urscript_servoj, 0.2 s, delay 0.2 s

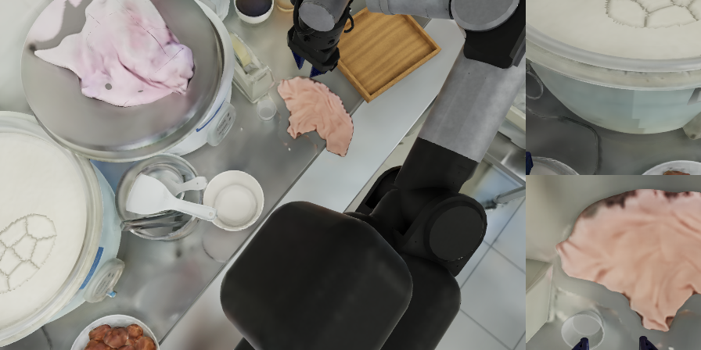R joints 52 -119 -39 -100 -113 58 12, 321 -444 160, 5 -3 -100, -100 3 -5, 30. L joints 45 67 59 -123 110 50 118, 346 404 300, 76 -33 -57, -41 -91 -2, 103. Camera 117 -4 1072, 14 -19 -97, -80 -60 0
servoj([0.9033, -2.0763, -0.6872, -1.7491, -1.9668, 1.0118, 0.2061]) # right
rq_move(180) # right
servoj([0.7870, 1.1751, 1.0277, -2.1512, 1.9169, 0.8749, 2.0594]) # left
rq_move(0) # left

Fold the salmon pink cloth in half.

servoj([0.9672, -2.1446, -0.6802, -1.6548, -2.0866, 1.0069, 0.2086]) # right
rq_move(181) # right
